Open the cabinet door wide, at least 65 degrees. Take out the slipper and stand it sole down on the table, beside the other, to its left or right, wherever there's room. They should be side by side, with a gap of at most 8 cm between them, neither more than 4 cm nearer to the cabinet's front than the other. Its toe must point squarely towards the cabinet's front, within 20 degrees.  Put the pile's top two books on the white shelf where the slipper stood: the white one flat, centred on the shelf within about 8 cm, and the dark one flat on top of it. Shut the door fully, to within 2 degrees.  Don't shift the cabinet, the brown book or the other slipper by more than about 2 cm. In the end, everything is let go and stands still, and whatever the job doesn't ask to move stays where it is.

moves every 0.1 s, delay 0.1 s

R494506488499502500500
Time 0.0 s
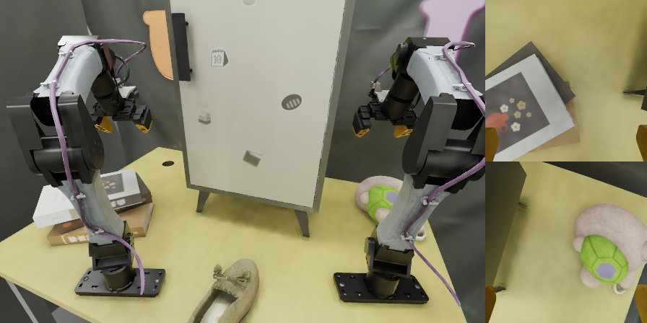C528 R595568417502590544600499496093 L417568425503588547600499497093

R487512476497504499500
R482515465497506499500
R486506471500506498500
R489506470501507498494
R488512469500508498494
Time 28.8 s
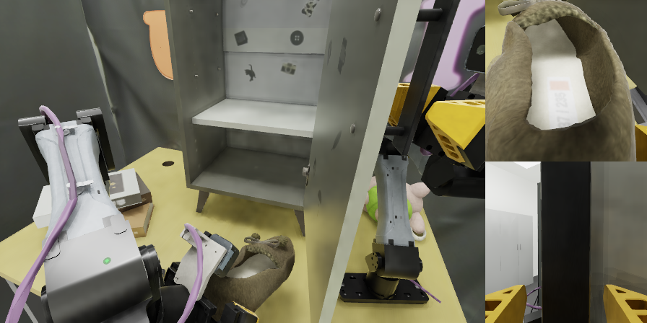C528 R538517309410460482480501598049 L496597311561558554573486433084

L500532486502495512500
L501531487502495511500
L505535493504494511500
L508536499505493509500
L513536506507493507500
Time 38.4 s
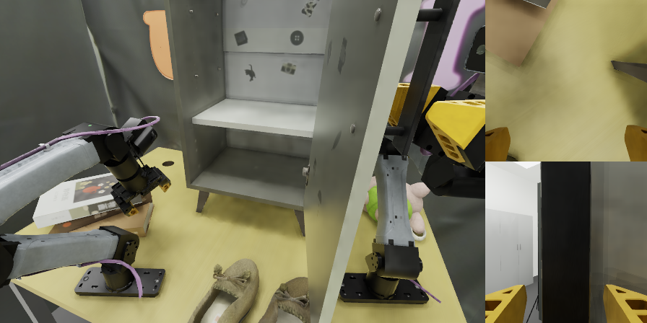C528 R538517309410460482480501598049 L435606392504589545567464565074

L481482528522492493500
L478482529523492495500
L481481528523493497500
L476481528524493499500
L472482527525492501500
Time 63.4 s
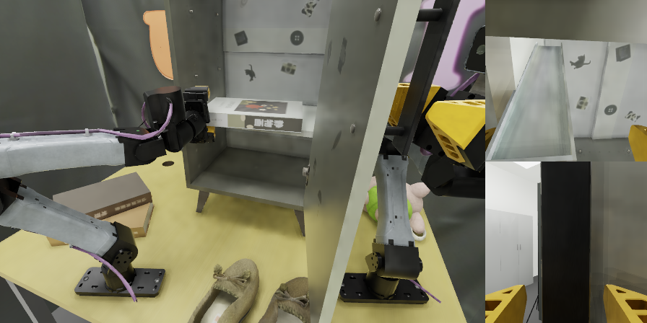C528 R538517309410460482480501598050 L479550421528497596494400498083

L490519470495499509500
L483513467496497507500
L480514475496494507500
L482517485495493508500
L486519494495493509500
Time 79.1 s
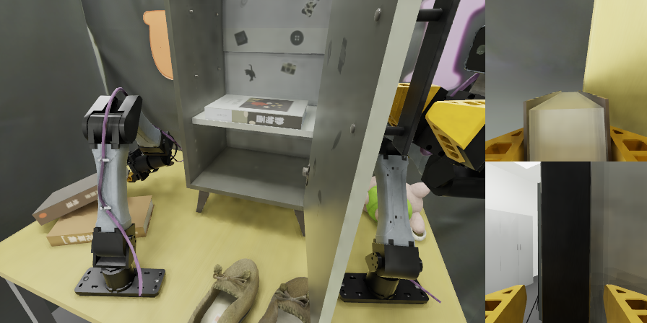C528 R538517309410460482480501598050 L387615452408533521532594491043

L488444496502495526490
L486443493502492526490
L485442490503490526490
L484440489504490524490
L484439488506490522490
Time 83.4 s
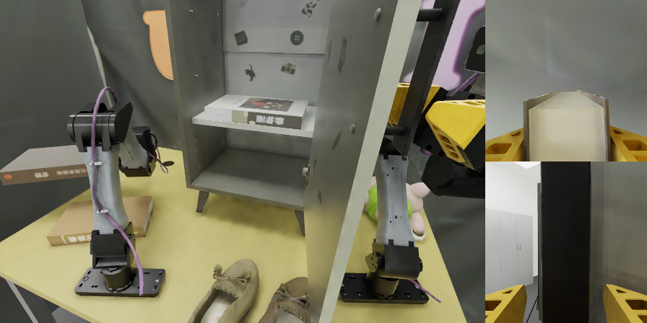C528 R538517309410460482480501598050 L377591449406499534499600500043

L501449453497504503490
L502459455491505503490
L502472459485506503490
L503481463482508502490
L505484466480509502490
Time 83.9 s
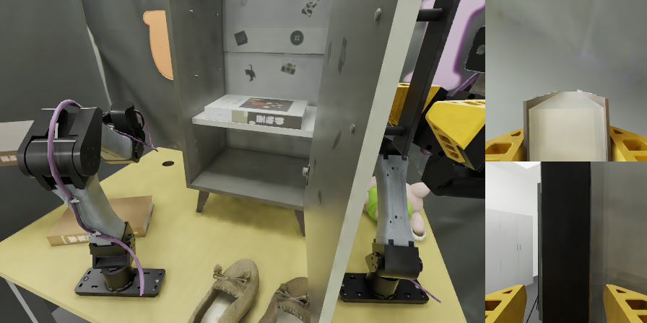C528 R538517309410460482480501598050 L378562427406492533496599514043

L508485469480512503490
L511486472479513503490
L512486475479515504490
L514482476480516504490
L516477476483517504490
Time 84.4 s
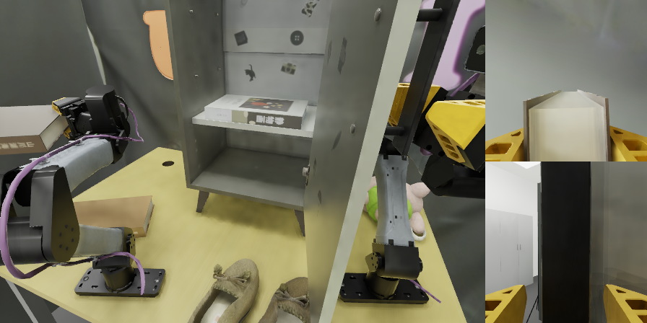C528 R538517309410460482480501598050 L381548405408492537495599509043

L517474475484518505490
L517481478485517504490
L516489483484516504490
L515494488484516504490
L513502504484515503490
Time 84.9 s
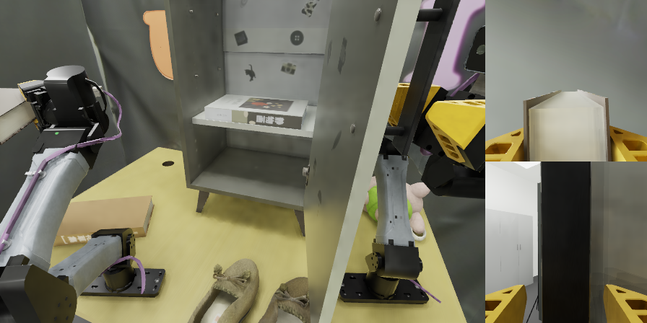C528 R538517309410460482480501598050 L384534383411489543492599510043

L514503504485517503490
L516502500487517503490
L517498491489518503490
L514496494492515502490
L514494490493515502490
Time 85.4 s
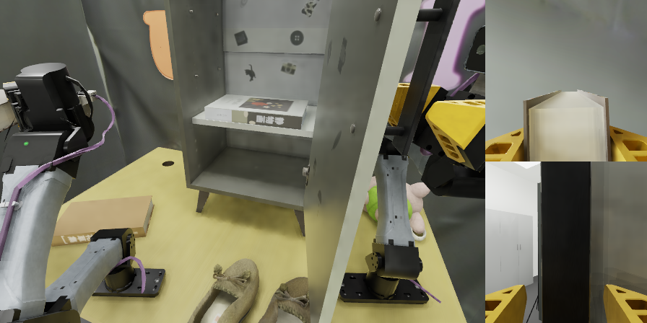C528 R538517309410460482480501598050 L388532373417490555492599506043

L515497488492514503490
L518499483491516503490
L516500491493514503490
L520499494493519503490
L524501498492524503490
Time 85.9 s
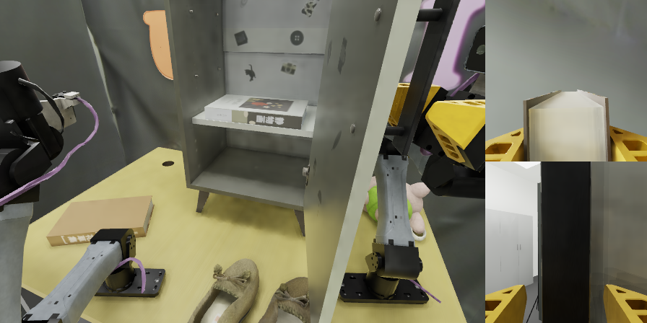C528 R538517309410460482480501598050 L390530357422489561492599508043

L525500505492526503490
L528498506494530503490
L529498508494532503490
L532497514495536503490
L534494517496537503490
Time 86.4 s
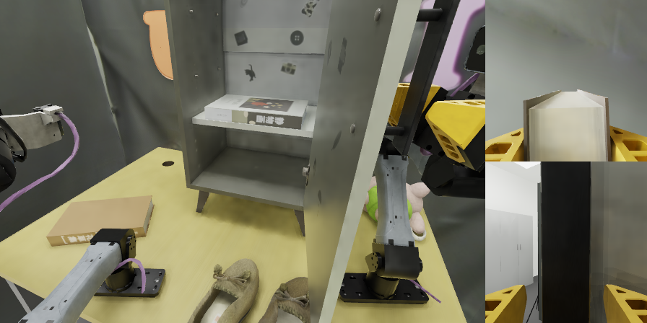C528 R538517309410460482480501598050 L396530346440489580491599507043

L536493523497537502490
L538490526498537502490
L540486528500537502490
L542481527501536501490
L543476525503536501490
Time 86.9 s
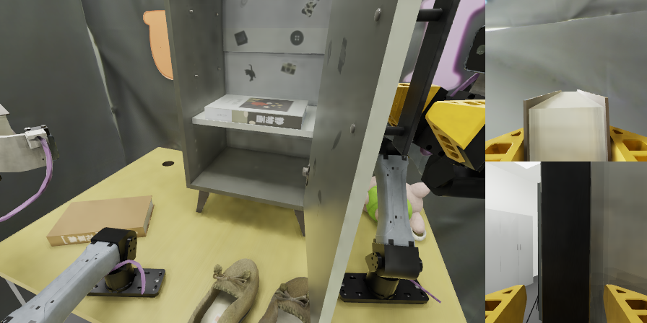C528 R538517309410460482480501598050 L403534346474493596490599504043

L543472522505535500490
L542468521506534499490
L543465519507534499490
L542462516508534498490
L542458513509534497490
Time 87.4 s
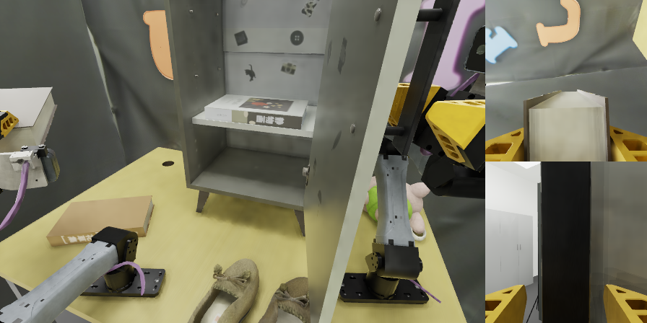C528 R538517309410460482480501598050 L414538347511498599491600503043

L541456511510533497490
L540454509511533496490
L539452507511533496490
L538450505512533495490
L537449502512532494490
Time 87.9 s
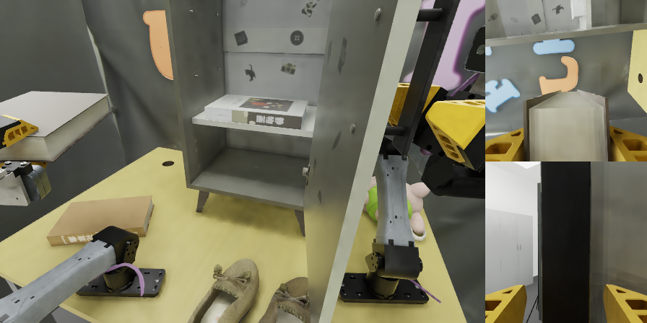C528 R538517309410460482480501598050 L423540344547501588492600503043

L536447500513532493490
L534447498513532493490
L533446496513532492490
L530446494513532492490
L527447491512532492490
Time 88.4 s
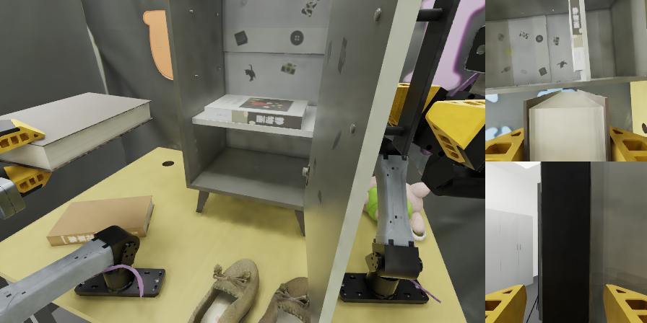C528 R538517309410460482480501598050 L429540338575501566495600504043

L524447491512532491490
L521447491512532491490
L521447498512531490490
L521447505511531489490
L529447519511530488490
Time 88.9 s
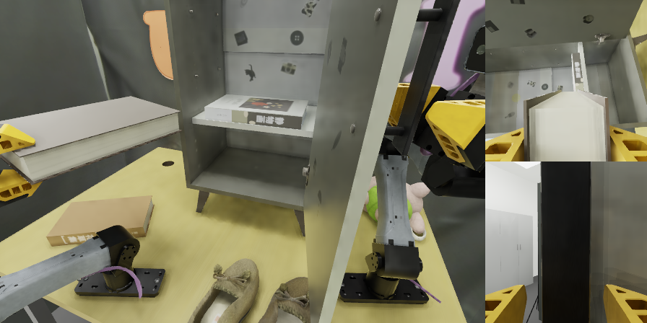C528 R538517309410460482480501598050 L431542332594503534495600503043

L534443526511530486490
L531438522513521483490
L524432513515512479490
L520429508516504477490
L520430508516502477490
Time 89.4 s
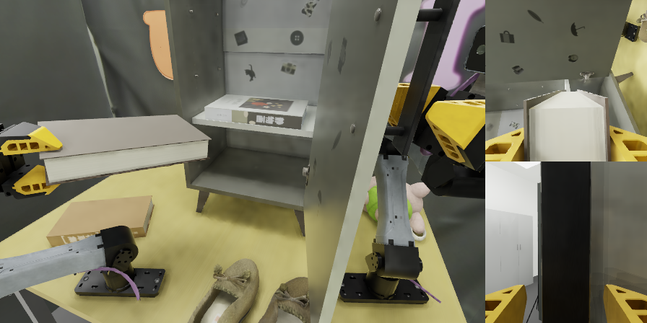C528 R538517309410460482480501598050 L434544337599509510491600500043

L532434516514506478490
L531437516513506480490
L540440522512510480490
L541440523512513479490
L533439518513510477490
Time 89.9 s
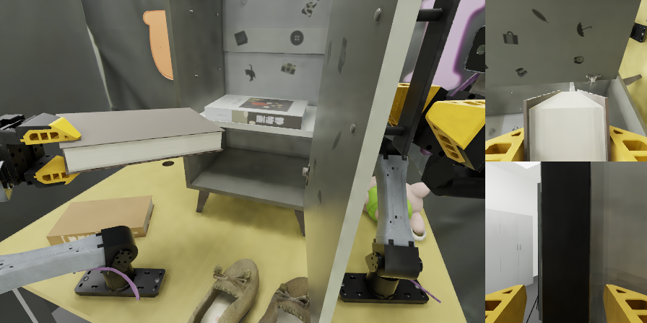C528 R538517309410460482480501598050 L442543341600510502490600500043

L536437521512504476490
L526435517512499475490
L532434522512497474490
L538436526512496474490
L533438521512497474490
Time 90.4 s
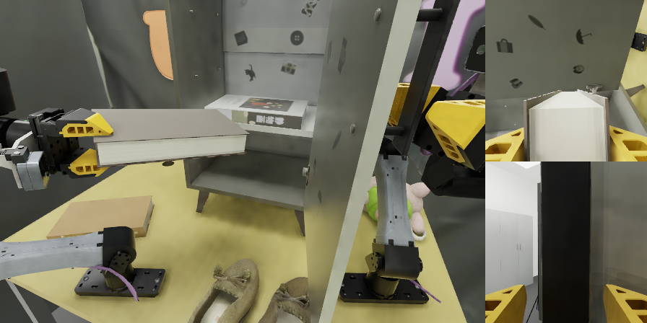C528 R538517309410460482480501598050 L452542346599511497489599501043

L527439517511498475490
L528438519512496475490
L533436524512494473490
L529436521512494473490
L533437525512493473490
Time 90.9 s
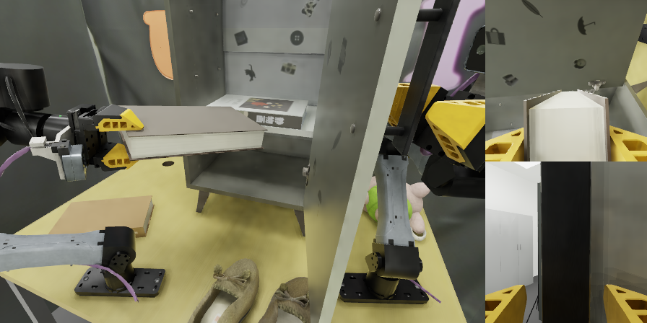C528 R538517309410460482480501598050 L462543353599513501487599500043

L525437519512494473490
L529436523513493472490
L534435526513492472490
L527434521513493472490
L532434526513491473490
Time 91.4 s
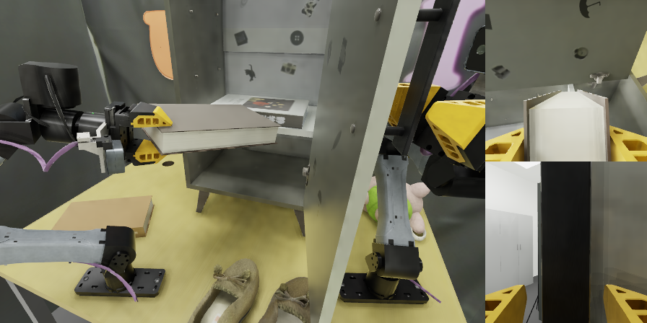C528 R538517309410460482480501598050 L472544359599514506486599500043

L523434521513492472490
L516435518512492472490
L521436524512490472490
L528436531512488472490
L526436529512488472490
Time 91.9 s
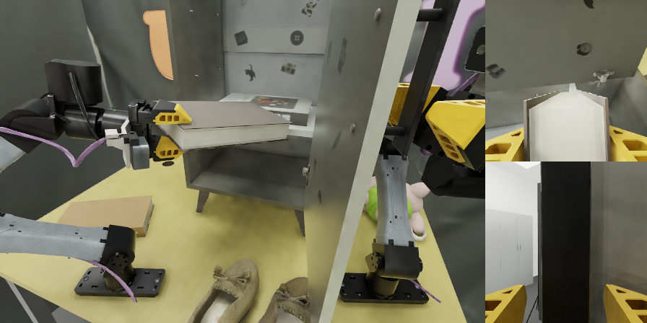C528 R538517309410460482480501598050 L479543363599514508485599501043

L526436531512488473490
L526436533513486473490
L530436537513485472490
L524436532513486472490
L518437528512488472490
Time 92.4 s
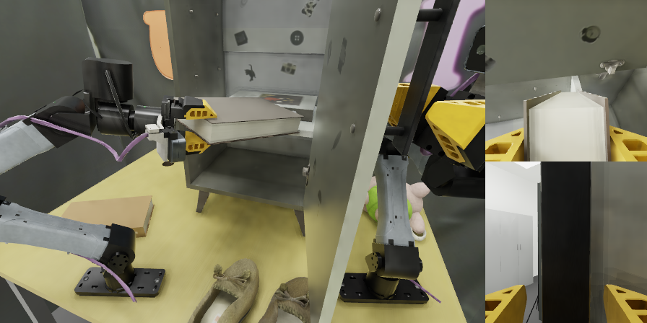C528 R538517309410460482480501598050 L491543371598515516485599501043

L519439531512486474490
L525440538512484474490
L522438537513484473490
L521437536513484473490
L517437536513483473490
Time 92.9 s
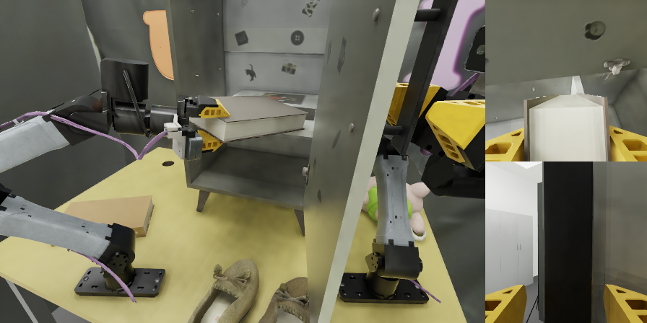C528 R538517309410460482480501598050 L495544372597515516484599500043

L512436534514483473490
L509436533514483473490
L509436534514483473490
L509436534514483473490
L509436534514483473490
L509435534514483473490
L509436534514483473490
L509436534514483473490
L509436534514483473490
L509436534514483473490
L509436534514483473490
L509436534514483473490
L509436534514483473490
L509436534514483473490
L509436534514483473490
L509436534514483473490
L500500500500500500490
hold
L501498502
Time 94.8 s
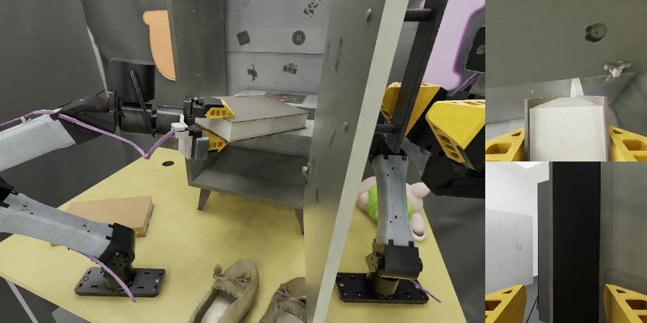C528 R538517309410460482480501598050 L496544372597516517484599500043

L503499503
L502486500501499492490
L501473498501499485490
L500465497501498481490
L499457496502497477490
L499452496502497476490
L498448496503497475490
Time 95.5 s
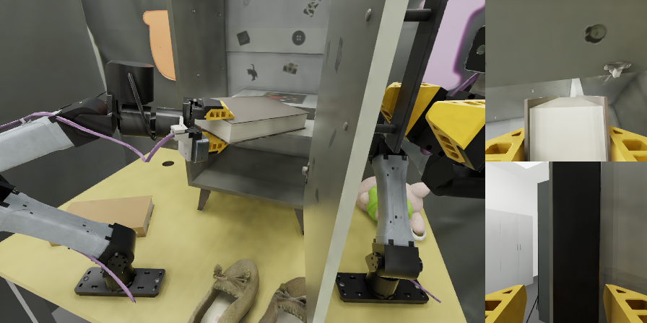C528 R538517309410460482480501598050 L496545371597515518485599500043

L498444498505495475490
L498440499507494475490
L498435502509492475490
L498430505510490474490
L500426509511489474490
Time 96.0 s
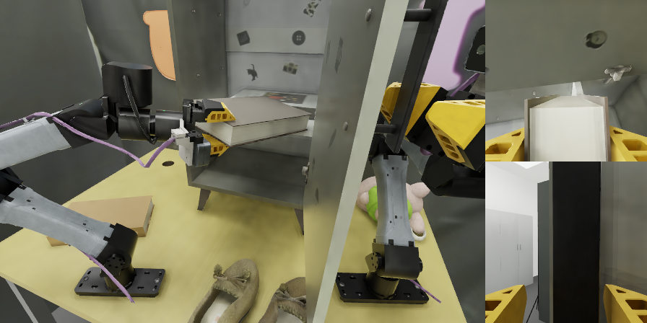C528 R538517309410460482480501598050 L497545368597515520485599502043

L498425510510490473490
L496424511508492472490
L493424509506493471490
L492423507506494470490
L492423506506495471490
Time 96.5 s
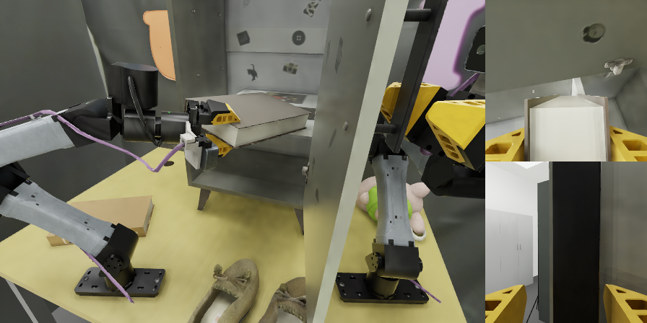C528 R538517309410460482480501598050 L499545370596516525482598505043

L493423505506496471490
L493426504505497471490
L497430503505497472490
L505440507505496475490
L513450511504496479490
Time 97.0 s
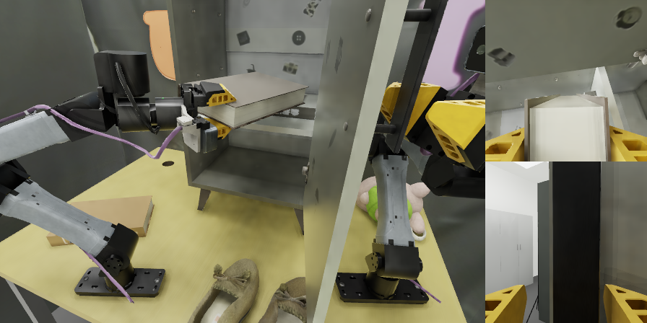C528 R538517309410460482480501598050 L497533372595502530495599510043

L521461518503494483490
L524468523503494485490
L523473528502492486490
L521472529502492486490
L518469526502494484490
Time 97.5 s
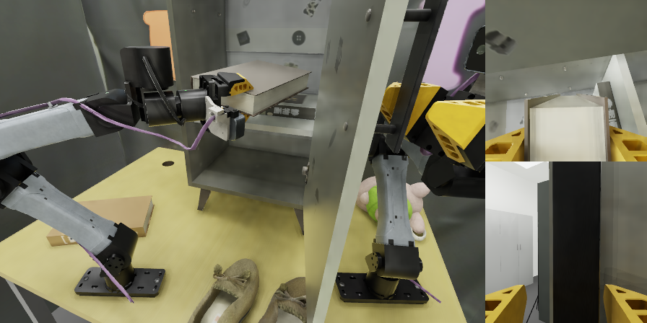C528 R538517309410460482480501598050 L508533381591502541492599511043

L516464523503495483490
L514462522504496482490
L514461521504496482490
L514462522504496482490
L514465522504495482490
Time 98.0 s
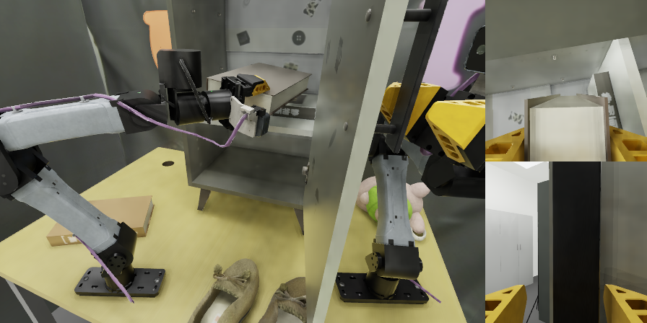C528 R538517309410460482480501598050 L516534391587503549491599511043

L512467522503495483490
L511469522503496484490
L509470522503496484490
L509469522503497484490
L508470521503497483490
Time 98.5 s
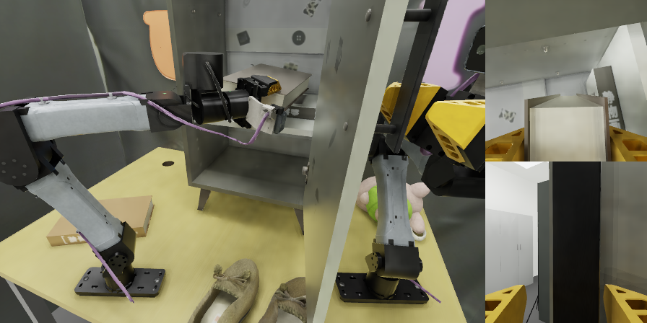C528 R538517309410460482480501598050 L522536399583504555489599510043

L508471519503498483490
L504469513503499483490
L503468511502500483490
L502467511502500483490
L502466511502500482490
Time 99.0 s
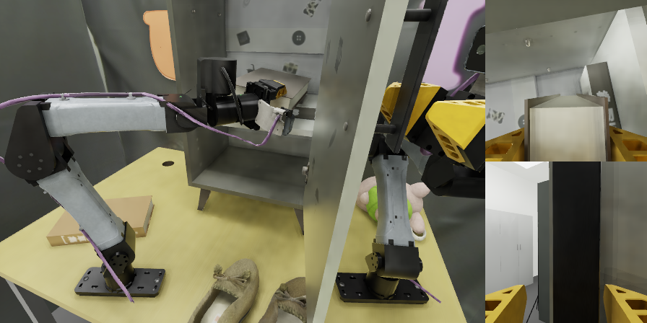C528 R538517309410460482480501598050 L525539405581505559487599509043

L501466509502500482490
L501468507502501482490
L502468507501501483490
L502468508501501483490
L502469509501501483490
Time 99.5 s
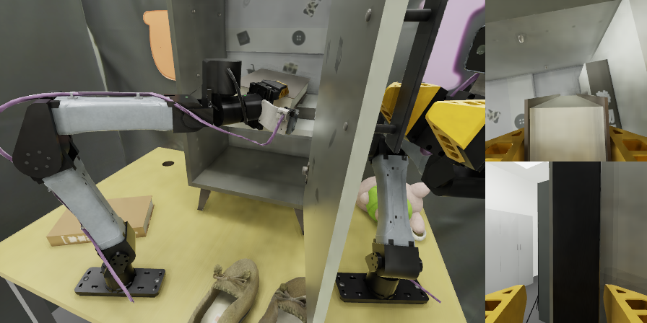C528 R538517309410460482480501598050 L527540408580505560487599508043

L501469508501501483490
L500468505502501483490
L499467503502502482490
L498465501502502482490
L498464501503502482490
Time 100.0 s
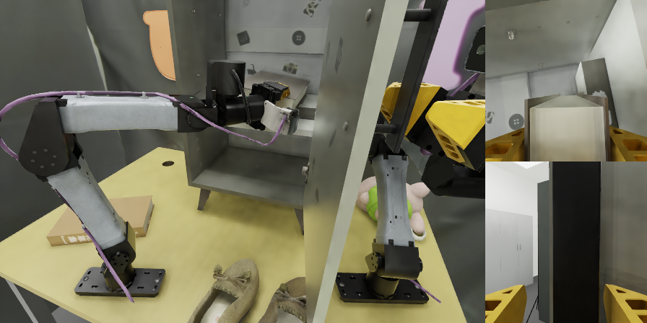C528 R538517309410460482480501598050 L528541410579506561487599507043

L498465501503502483490
L498466501503502483490
L498467500503502484490
L499470499503502486490
L500473497503503488490
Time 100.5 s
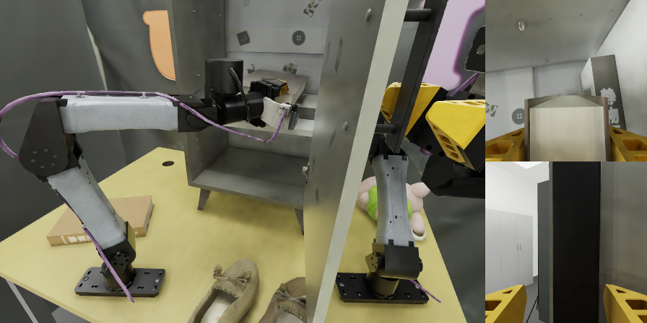C528 R538517309410460482480501598050 L527539411578502562492600506043

L500475496504503489490
L500475496504503489490
L499475497505502490490
L498476498505501490490
L497476500505500490490
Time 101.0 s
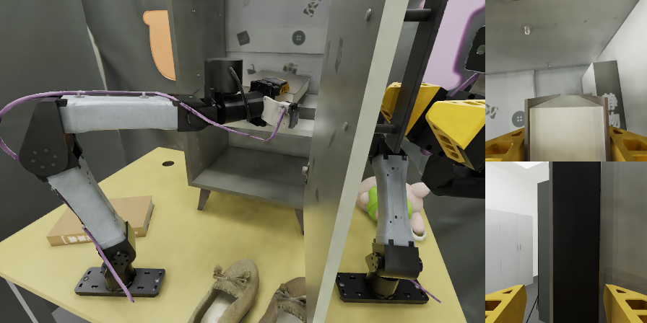C528 R538517309410460482480501598050 L528539410580502559494600505043

L497476500505499490490
L497476500505499490490
L497476500505499490490
L497476500505499490490
L497476500505499490490
L497476500505499490490
L497476500505499490490
L500500500500500500490
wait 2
L500496500
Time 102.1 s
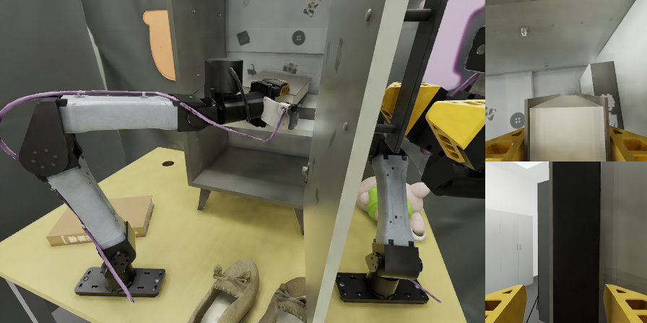C528 R538517309410460482480501598050 L528540410580505559491600504043

L500493500501500497490
L500491500502500496490
L500490500502500496490
L500490500502500496490
L501493501501500495490
L501497502500499494490
L502500502499499492490
L502503503499499491490
L503506504498498491490
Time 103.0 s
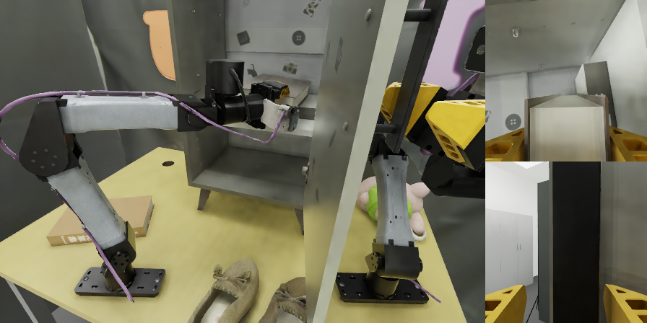C528 R538517309410460482480501598050 L528541410580506559491600503043

L503508504498498490490
L503507504498498490490
L503508505498498491490
L503507504498498493490
L502506504498498494490
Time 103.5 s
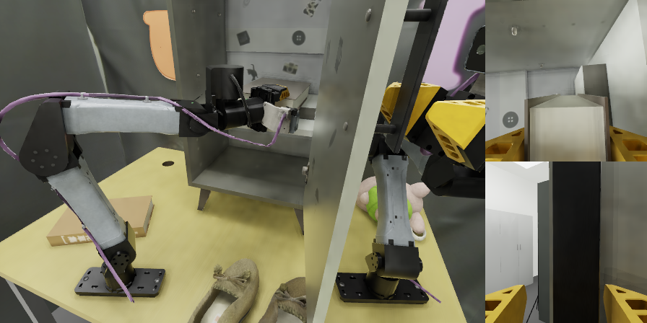C528 R538517309410460482480501598050 L528542410580503559496600501043

L502506504498498494490
L502507504499498495490
L502507504499498495522
L502505504499498496522
L502504504499498497520
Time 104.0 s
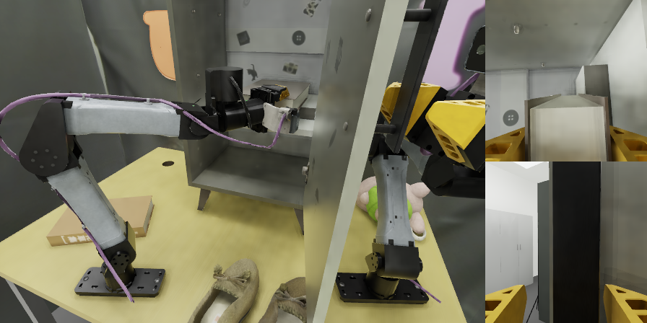C528 R538517309410460482480501598050 L528540410580497560501600504064

L502514503496499500500
L503518503495499501500
L503519503494499503500
L495515496495499502500
L487511489495499502500
